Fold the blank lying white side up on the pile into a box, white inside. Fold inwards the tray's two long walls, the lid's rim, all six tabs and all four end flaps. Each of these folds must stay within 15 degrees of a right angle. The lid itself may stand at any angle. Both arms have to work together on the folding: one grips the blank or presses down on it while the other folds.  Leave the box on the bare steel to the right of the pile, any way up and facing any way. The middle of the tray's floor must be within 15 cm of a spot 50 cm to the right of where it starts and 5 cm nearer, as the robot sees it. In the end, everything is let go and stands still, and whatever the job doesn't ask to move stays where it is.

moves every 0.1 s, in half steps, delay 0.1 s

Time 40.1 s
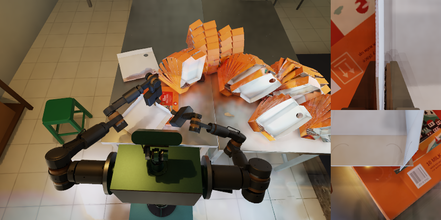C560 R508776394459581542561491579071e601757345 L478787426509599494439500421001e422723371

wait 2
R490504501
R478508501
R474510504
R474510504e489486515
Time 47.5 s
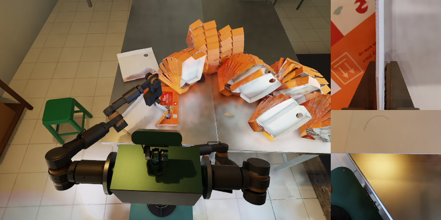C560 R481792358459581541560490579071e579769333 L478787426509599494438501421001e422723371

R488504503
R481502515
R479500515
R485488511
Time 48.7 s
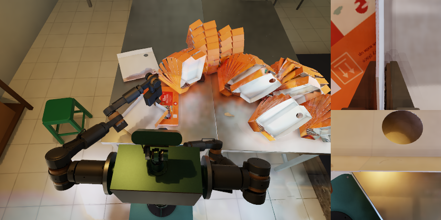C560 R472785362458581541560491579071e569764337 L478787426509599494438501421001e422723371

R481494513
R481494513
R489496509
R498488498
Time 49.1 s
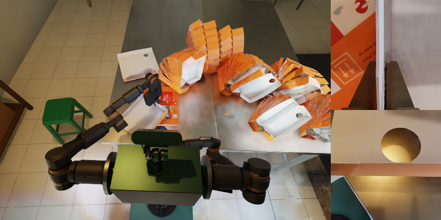C560 R469784365459581541561491579071e567762338 L478787426509599494438501421001e422723371

R506478494
R506474494
R504480494
R502478494500500500460
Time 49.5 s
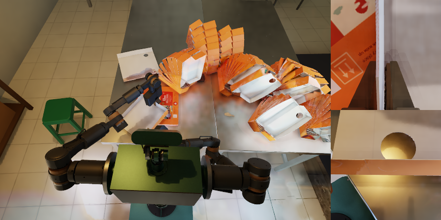C560 R470779364459581541560490579071e565761339 L478787426509599494438501421001e422723371

R502474494500500500460
R502472496500500500468
R502474496500500500479
R500486496500500502490
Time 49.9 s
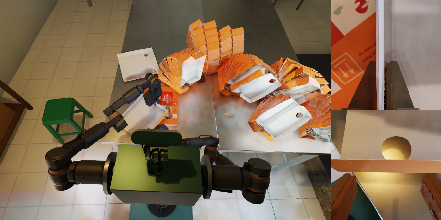C560 R470774363459582541560490579034e564759340 L478787426509599494438501421001e422723371

R500496498
hold
hold
hold
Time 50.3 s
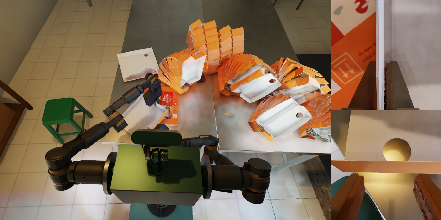C560 R470773362459581541560490579030e567759341 L478787426509599494438501421001e422723371

R530482524498506504500e525498510
R601436575497516516500e584496530
R655398604502522524500e627490540
R636406583505520520500e608486531
R563460538503510508500e549492513
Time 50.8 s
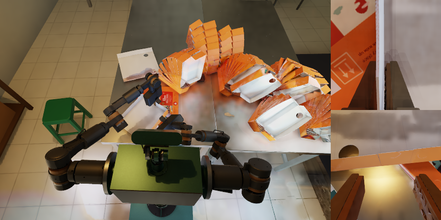C560 R495756379454575547571499571030e580758346 L478787426509599494438500421001e422723371

R513494509
hold
hold
hold
R504500502494514502500 L508500497500512500499
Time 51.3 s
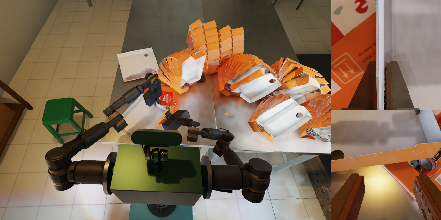C560 R497755380453575548571499570030e583757347 L478787426509599494438500421001e423723371

R508502501486528507500 L514502497502520502499
R508504501484532507500 L518502497504526504499
R508504501484532505500e454514479 L522504495502534504499
R506502502486530507500e452514477 L521504491502536504499
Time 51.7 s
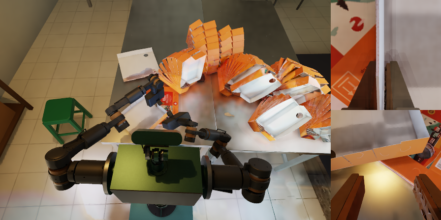C560 R499756380462578549585509551030e578758345 L481790425506600492424499435001e427720370

R506504500484530507500 L517504489504534504499
R508504501484532505500 L517504489506536502499
R508502501484532507500 L515504487504536502499
R506502502484530507500 L511508485504534504500
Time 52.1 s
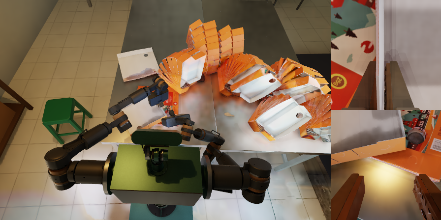C560 R501757381470582548594519527030e569760342 L485789423503600496409501459001e431719369

R506504502484532505500 L511506485506534502500
R508504501484532505500 L509508485504536502500
R508502501484530507500 L505508486504536502500e497532490
R508502501484532507500 L503506486504528500500e493538490
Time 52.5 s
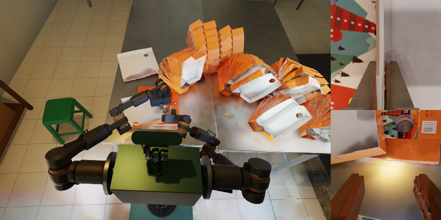C560 R503758381478587545597525501030e562759340 L487790420500600500401500485001e430723368

R506504502486532507500e463500484 L503506488504522500500
R506504502486532507500 L502508494502512500500
R506504500484532505500 L500514498
R508502501484530505500 L498510498500500500522
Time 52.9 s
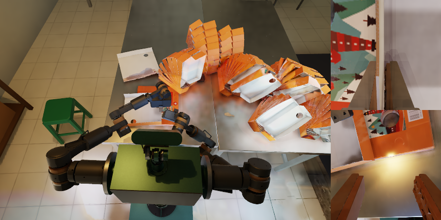C560 R505759381484591539592527473030e555759337 L488792418501600501400501495001e429728367

R508502501484530507500 L500502500500500500522
R508502501484532507500 L500488500500500500528
R508504501484532507500 L500474500500500500517e508496497
R504502502488522505500 L500472500500500500506e508494497
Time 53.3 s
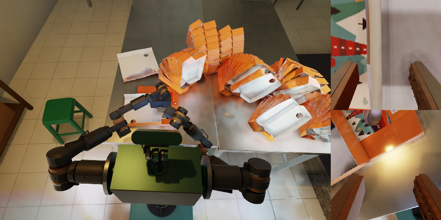C560 R507760382488594532581527448030e551757336 L487791418500600500400500495036e429728367

R500500500494510502500 L502474500
R502500500496508502500 L500472502
R502500502496510500500 L500470500
R502500502496510500500 L502472500
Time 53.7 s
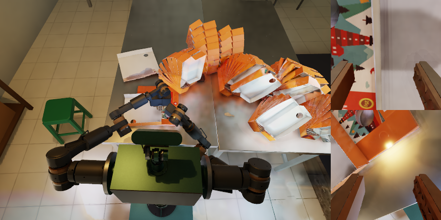C560 R508760382490595529576526441030e548756335 L487785418500600500400500495036e430726367

R502502500496508502500 L502472502
R502502500496508502500 L500472502
R502500500496506500500 L500480502
R502500500496506500500 L500482500
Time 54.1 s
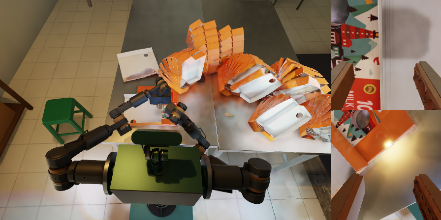C560 R508760382490596526573525436030e547756335 L487780418500600500400500495036e430724368

R502500500496508502500 L500476500
R502500500496508502500 L500472502e512492497
R502500502496508502500 L500474500e512492495
R502502502498506502500e487500491 L504478498
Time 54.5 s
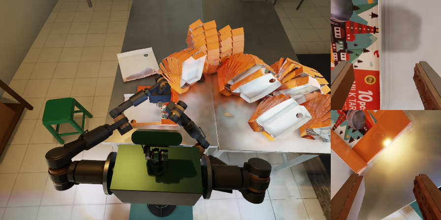C560 R509760382490597524568524431030e546755335 L487775418500600500400500495036e431722368

R500502500498506500500e487500491 L500480500
R500500498496506500500 L500480500
L500482502
R500500500498504502500 L502484502
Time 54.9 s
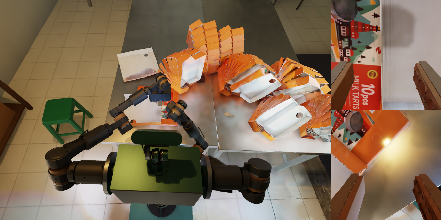C560 R509760382491597523565523428030e544755334 L487771418500600500400500495036e432721368

R502502500498506502500 L502486500
L500488500
R504502502492516503500 L500494500e512502493
R508502501486528505500 Le513506491
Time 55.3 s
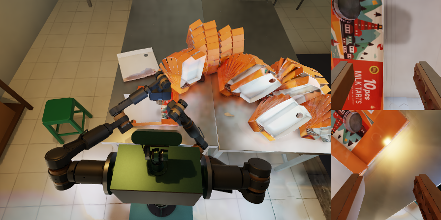C560 R510761382491597520559522422030e544754334 L487768419500600501400500495036e432719368

R504500502490518503500 L504502498
R502502502492516503500
R506502502490522505500
R506500500490520505500
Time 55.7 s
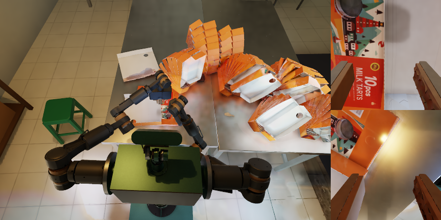C560 R511761383491599514545517412030e541753334 L487768418500600501400500495036e433719367

R504502500490518503500
R504502502492516503500
R504500502492516505500
R502502502492514503500 Le510504493
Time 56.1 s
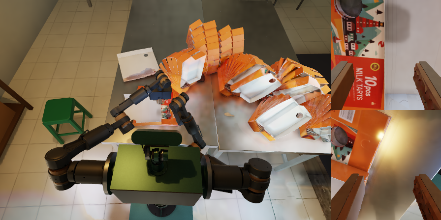C560 R512761383490599509533512406030e540752335 L487768418500600501400500495036e434719367

R502502502494514502500 Le511504491
R504500500494514502500
R504500500492514503500
R504502502492516503500
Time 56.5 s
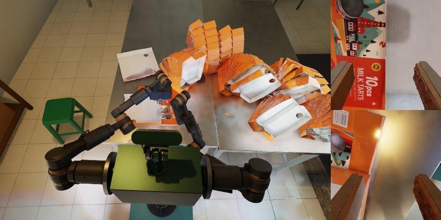C560 R513762383489599505522507403030e539751335 L488768418501600501400501495036e435720366

R502502502496510502500
R502500500496510502500
R504500500492514503500
R504502502492514503500
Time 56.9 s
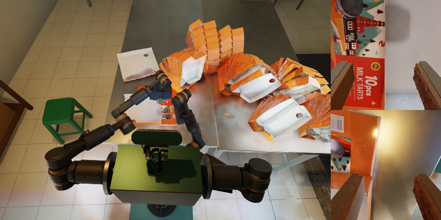C560 R513762383487599501513503401030e538750335 L488767419501600501400501495036e435720366

R504502502494514502500
R502500500496510502500
Le510502493
Le510502493
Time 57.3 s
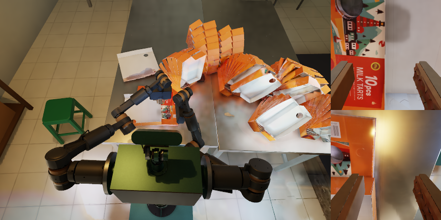C560 R514762384486599499505500400030e538749335 L487767419500600502400500495036e435720366

hold
hold
hold
L498498500e502500498
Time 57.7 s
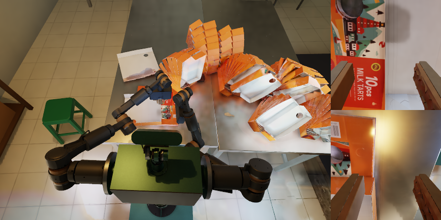C560 R514762384486599499505500400030e538749335 L488767419500600501400501495036e436720365

L496500502498492498500e498502500
L492500505496482494500e496504500
L486498505493476492500e492508501
L482500507491468491500e488510503
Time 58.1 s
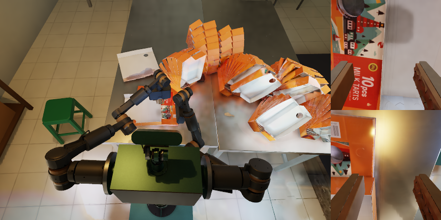C560 R514762384486599499505500400030e538749335 L486767419504600498401504484036e435721365

L479500511491460491500e486514503
L473500514489454489500e484516501
L469500514485450487500e482518501
L463502515483444487500e482518501
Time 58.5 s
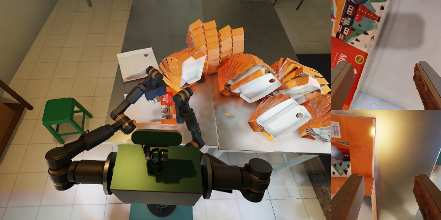C560 R514762384486599499505500400030e538749335 L481768422514599492413509451036e431724366

L457502517481440487500e480522499
L453504517477434486500e478522499
L447506518475430486500e478524499
L441508518473430488500e478524497
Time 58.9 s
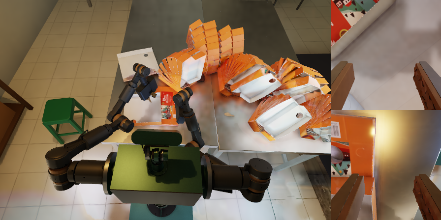C560 R514762384486599499505500400030e538749335 L471768425530595487449504414036e427729366

L437510516471428488500e480522497
L433512515469426488500e480522495
L431516513465426488500e480522495
L428518509465428488500e480520495
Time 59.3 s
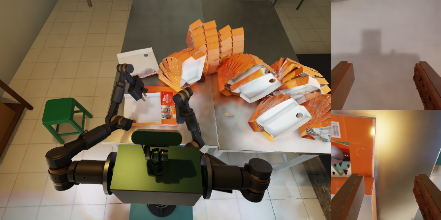C560 R514762384486599499505500400030e538749335 L457770429546588486503483401036e423733365

L426518505463430488500e482520495
L426522501461430487500e482518495
L428522499461432489500e483518493
L429524495461436489500e483518493
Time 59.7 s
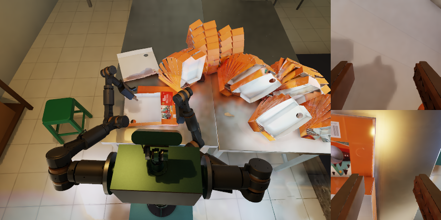C560 R514762384486599499505500400030e538749335 L441774430560579490548455425036e419737364

L433524492463440488500e486516495
L439524488463446490500e488514495
L445524486465450490500e490512495
L451522485469454490500e492512495
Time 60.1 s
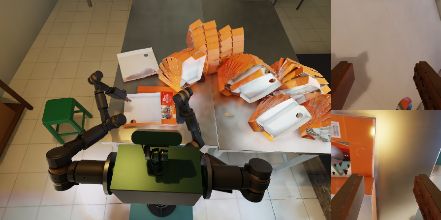C560 R514762384486599499505500400030e538749335 L428779428569572497568434466036e416740363

L459520485471462490500e492510495
L463518486475468492500e492508497
L469514488482474493500e494506496
L479510489486482495500e498504498
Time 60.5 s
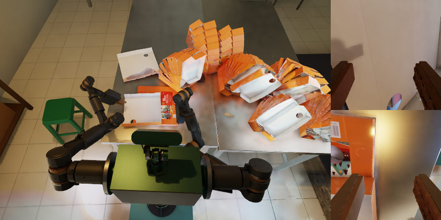C560 R514762384486599499505500400030e538749335 L420783425574568502568426497036e415742363

L490506495492490499500e498502498
L496504498e500502498
hold
hold
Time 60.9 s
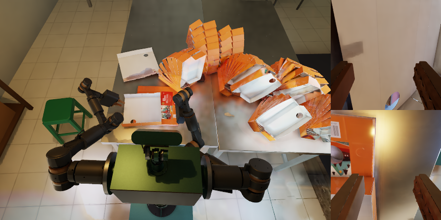C560 R514762384486599499505500400030e537749335 L419783424574567503567426502036e414743362

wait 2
R486506505e496498498
R451522513e488494495
R413540518e479490489
R393554513e473486486
R390560507e471484484
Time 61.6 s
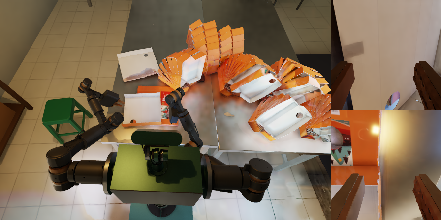C560 R497770387486599500505501400030e534748334 L419783424574567503567426502036e414743362

R408554500e475486488
R444536496e485490493
R482516497e494496496
R496504498
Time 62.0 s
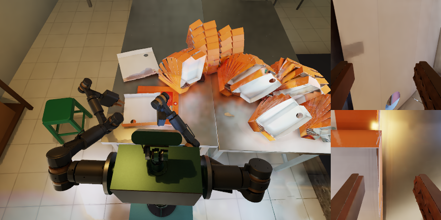C560 R484778387486599499505500400030e531746332 L419784424574567503567426502036e414743362

hold
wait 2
R500506504 L500512500
R501514508 L498524500
R501518508 L498526498500498500500
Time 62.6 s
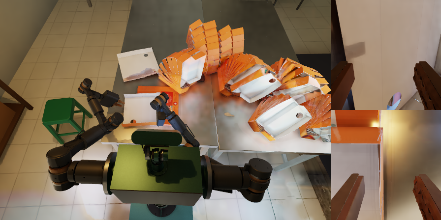C560 R484779388486599500505500400030e531746331 L419786424574567503567426503036e414744362

R500512506 L500518498
R500518502 L502518500
R498524500e514510503 L504518502
R498518498e515508507 L504512500
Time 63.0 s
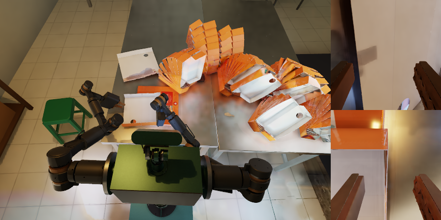C560 R483783388486599499506500400030e532747331 L419790424574567504567426504036e414745361

R500518502 L502512498
R498526500 L502516500
R498520498 L502512500
R498518498498502500488 L502512500
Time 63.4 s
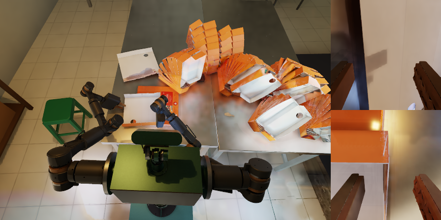C560 R483787388486599499505500400030e533748331 L419793424574567504567426504036e413746360

R498522500500500500488 L504516500
R498520500500500500484 L506512500
R498514500500500500489 L508506499
R498508500500500500488 L514502501
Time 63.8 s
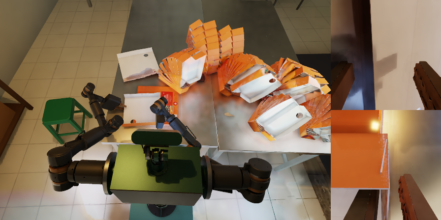C560 R482791389486599499504500400007e534749331 L420795424574567504567426504036e414747359

R500504500500500500492 L518500501
Re511502507 L520500501
Re511502509 L520498501
L512486501500500506500
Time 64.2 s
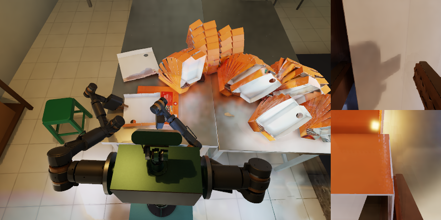C560 R482791389486599499505500400001e534750331 L424795424574567503567426503036e416747359

L504478500499500510500
L504484502500500506500
L504488502501500514500
L506486500498500524500
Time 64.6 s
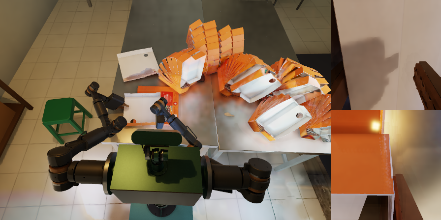C560 R482791389486599500504500400001e535750331 L424793424568574503573432505036e420746358

L512484501498500530500
L512486501500500532500
L510492499499500520500
L510494501499500516500e514502493
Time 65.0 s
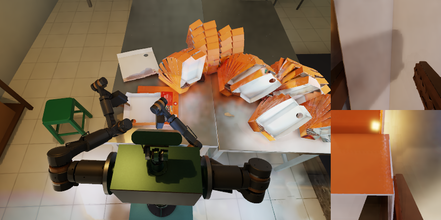C560 R482791389486599500504500400001e535750331 L427789424551586503586448504036e427744356

L508494501499500520500e516502493
L510494499499502520500
L510500499499502510500
Re509500507 L510506501
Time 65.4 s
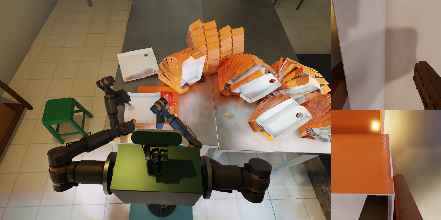C560 R482791389486599500504500400001e535750332 L428788425540591502591460505036e430743355

Re509500507 L506508500
L506506500
L504502500
L502504500500500500484
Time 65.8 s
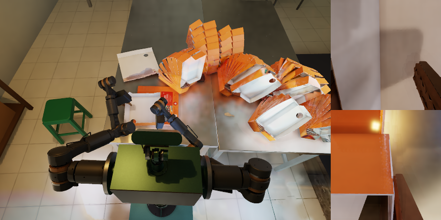C560 R482791389486599500505500400001e536750332 L429790425540591502591460505036e430744355

L500506500500500500484
L498506500500500500491
L500506500
L500506500
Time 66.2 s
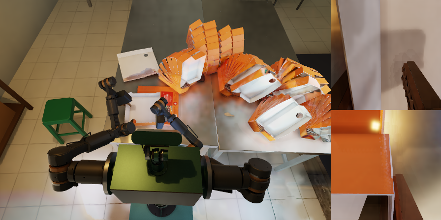C560 R482791389486599499505500400001e536750332 L429791425540591502591460505021e430744354

L500504500
L500504500
L500504500
L500506500
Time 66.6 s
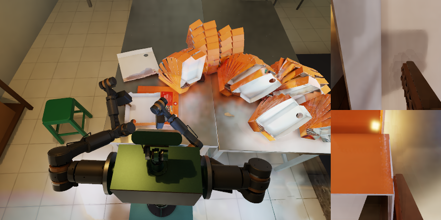C560 R482791389486599499505500400001e536750332 L429792425540591502591460505021e430744354

hold
L498502500500500500487
L498502500500500500487
L498504500
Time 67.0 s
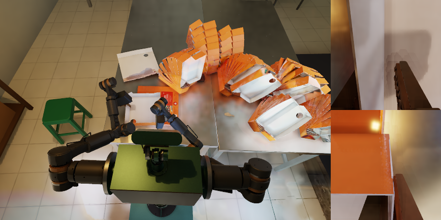C560 R482791389486599499505500400001e536750332 L429792425540591502591460505008e430745354

L498504500
L498504498
L500502500500500500494
L500500500500500500494
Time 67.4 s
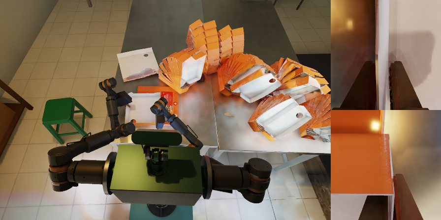C560 R482791389486599500505500400001e536750332 L429793425541591502591459505001e430745354

hold
hold
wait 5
L502488500500500496499
L504476500501500492499
